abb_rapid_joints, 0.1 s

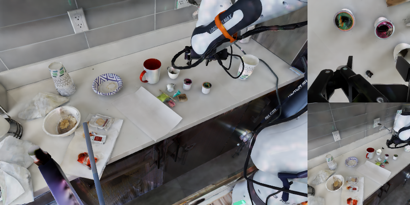R joints -37 8 27 -134 -20 153 34, 555 -93 155, 18 -12 -98, 46 89 -2, 72. Camera -22 374 747, 58 -25 -78, -39 -92 0
MoveAbsJ [-36.5,8.1,27.3,-134.3,-19.9,152.7,33.7], vmax, fine, tool0;
g_MoveTo 72.0;

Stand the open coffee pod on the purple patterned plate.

MoveAbsJ [-30.3,12.9,23.3,-136.5,-36.5,159.6,51.1], vmax, fine, tool0;
